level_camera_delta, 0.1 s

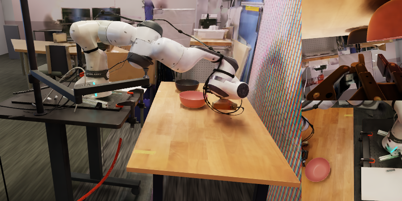R 349 454 1436, -20 30 93, -98 -12 -18, 23. Camera 553, 0 34 94, 100 0 0

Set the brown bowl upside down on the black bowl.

R497501499499500500501
